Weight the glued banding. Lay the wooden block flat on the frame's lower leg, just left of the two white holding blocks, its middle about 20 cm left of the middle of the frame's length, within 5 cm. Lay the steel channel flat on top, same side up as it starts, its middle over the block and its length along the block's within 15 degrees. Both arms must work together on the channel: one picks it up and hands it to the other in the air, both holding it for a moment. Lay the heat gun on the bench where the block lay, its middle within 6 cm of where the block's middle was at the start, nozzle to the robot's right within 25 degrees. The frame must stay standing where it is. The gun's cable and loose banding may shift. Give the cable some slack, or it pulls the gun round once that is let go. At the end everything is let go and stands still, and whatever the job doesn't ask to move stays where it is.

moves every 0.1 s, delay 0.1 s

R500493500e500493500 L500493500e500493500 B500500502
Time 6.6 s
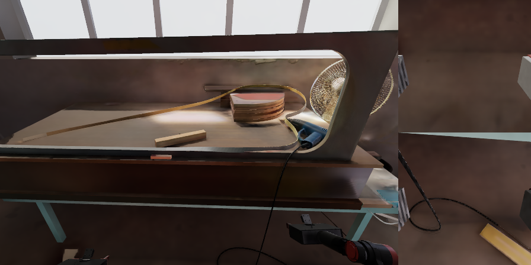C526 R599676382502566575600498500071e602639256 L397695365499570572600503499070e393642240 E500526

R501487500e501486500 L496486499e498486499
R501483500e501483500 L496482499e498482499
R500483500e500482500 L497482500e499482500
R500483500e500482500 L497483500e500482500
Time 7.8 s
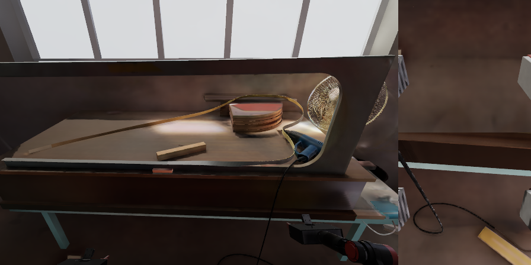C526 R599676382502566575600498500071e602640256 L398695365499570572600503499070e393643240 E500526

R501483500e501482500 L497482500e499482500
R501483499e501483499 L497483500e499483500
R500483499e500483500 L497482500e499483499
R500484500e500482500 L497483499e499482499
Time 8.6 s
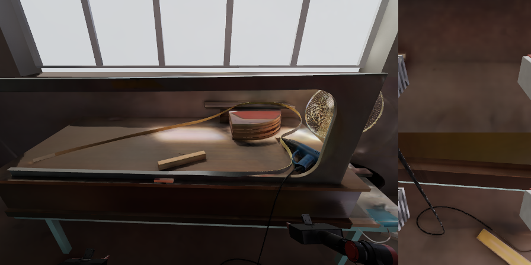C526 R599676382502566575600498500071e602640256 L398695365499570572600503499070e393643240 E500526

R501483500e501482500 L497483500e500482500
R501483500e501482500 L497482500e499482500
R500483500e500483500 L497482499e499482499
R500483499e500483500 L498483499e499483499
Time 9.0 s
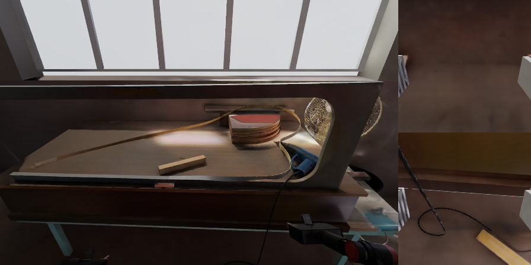C526 R599676382502566575600498500071e602640256 L398695365499570572600503499070e393643240 E500526

R501483499e501483500 L498483500e499483500
R501487500e501487500 L497487500e499486500
R501494500e500493500 L497493499e499493499
Re500496499 L497498499e499496499
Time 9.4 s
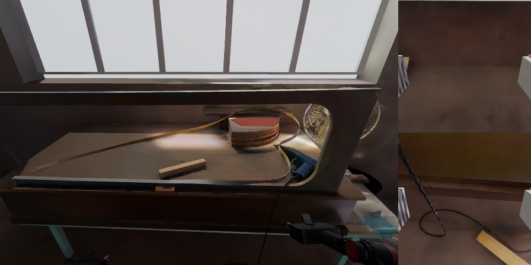C526 R599675382501566576600498500071e602640256 L398695365499570572600503499070e393643240 E500526

Re500497499 L497500499e500496499
Re500497500 L497500499e500496500
Re500497500 L498499500e499496500
L498499500
L498500499
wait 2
R501497499 L505496499500502500500
R503494498500501500500 L511492498500504500500
R506490495500503500500 L521486494500507500500
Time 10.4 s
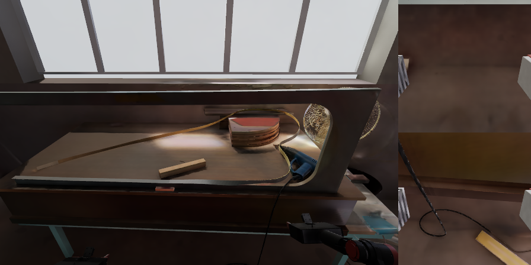C526 R599674382502565576600498500071e602640255 L399693366500569572600503497070e392643240 E500526

R508486492499503500500 L530481492500510500500
R509482490499503501500 L538475490500513499500
R511479489499504501500 L543472489499514499500
R512479489499505500500 L544471488499515500500
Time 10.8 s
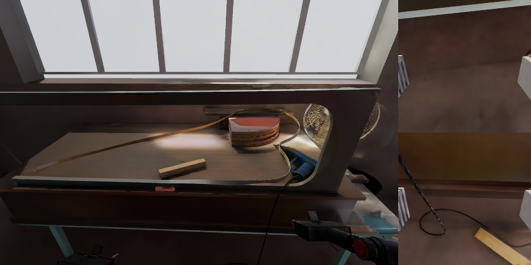C526 R603667378504566575600499495071e602640255 L413684361512570571598503480070e388642240 E500526

R512480489500505500500 L544471488500515499500
R512480489500504500500 L544471489500515499495
R511479489499504500500 L544471488500515500495
R512479489499505501500 L544470488500515500500
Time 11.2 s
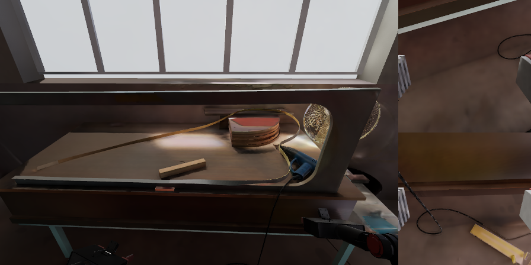C526 R608659373509567574599499488071e603640254 L433671355529570566591502458067e385642244 E500526

R512479489499505501500 L544470489500515499500
R512479489499505500500 L544470489500515499500
R512478490500504500500 L544470489500515500500
R512478489500504500500 L545469489500515499500
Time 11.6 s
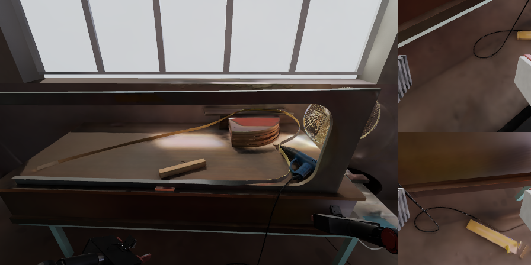C526 R614648367515568572598500480071e604639257 L454657349545570555577501436066e386640257 E500526

R512479489499505500500 L545468489500515499500
R512479489499505501500 L544469490500515500500
R512478489499505501500 L544469490500515499500
R510481491499504500500 L539472491500513499500
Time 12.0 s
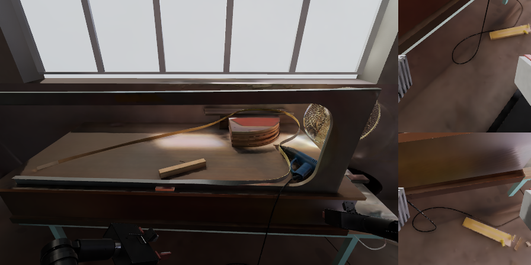C526 R619639362519570569596500473071e606638260 L474644343558569543560500420066e392637271 E500526

R509484492500503500500 L534476492500512500500
R507489494 L524483494500508500500
R504492497500502500500 L515488496500505499500
R502496499 L507495498
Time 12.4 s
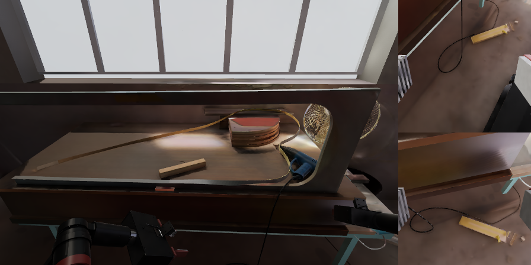C526 R622635360522570569595500470071e607637263 L484637340563569536550500413066e397633280 E500526

L501498500
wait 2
B504502500
B508504500
B513507500
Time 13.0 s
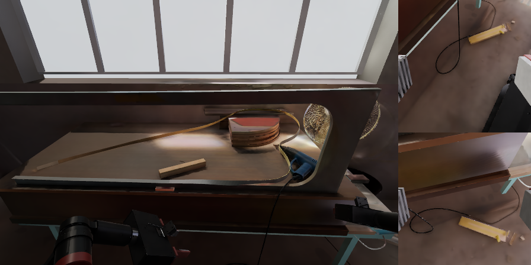C526 R622634360522569568595500469071e607636264 L485636340563569534548499412066e398633282 E500526

B515509500
B516509500
B516509500
B516509500
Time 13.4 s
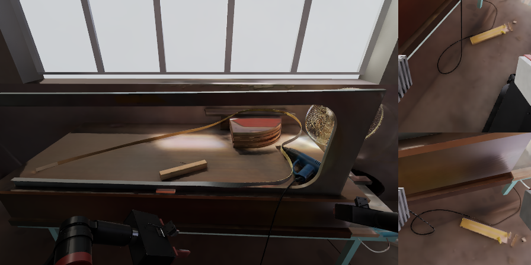C526 R622634360522569568595500469071e607636264 L485636340563569534548499412066e398633281 E500526

B516509500
B516509501
B516509501
B516509500
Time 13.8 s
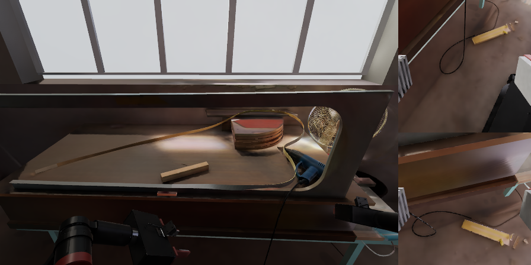C526 R622634360522569568595500469071e607636264 L485636340563569534548499412066e398633281 E500526

B516510500
B516510500
B516510500
B517509500
